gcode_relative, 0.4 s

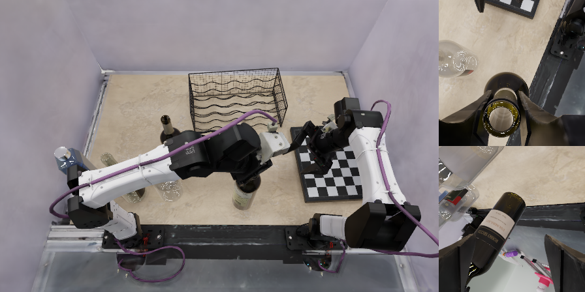R 196 -218 211, 13 49 -86, -56 -68 -47, 83. L 125 -73 302, 28 -66 -69, -92 -38 -1, 28. Camera -161 16 949, 48 0 -88, 0 -100 0

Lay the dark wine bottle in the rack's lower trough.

T1 G91 G1 X-14.5 Y33.7 Z8.5 A2.5 B13.9 C-7.7 S83.9
T2 G91 G1 X0.0 Y-0.4 Z0.2 A0.0 B0.0 C0.0 S0.0
